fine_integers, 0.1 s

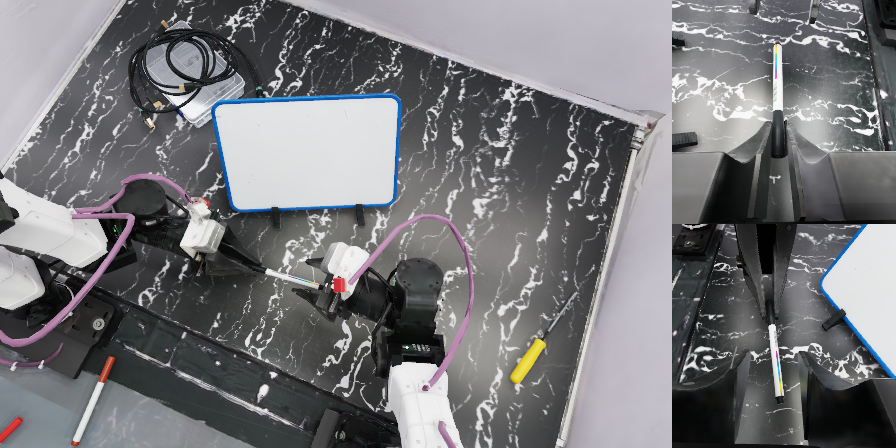R 199 -76 115, 2 98 -18, 100 -2 1, 42. L 187 23 61, 11 -97 -21, -99 -13 8, 13. Camera 84 -164 822, 28 11 -95, 39 -92 1
19872,-7604,11472,-13511,-13324,-11409,4239,18665,2313,6127,14923,-12220,11202,1337

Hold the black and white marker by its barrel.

19344,-7053,10962,-13211,-13287,-11264,4217,18853,1896,8170,13505,-12955,11290,0
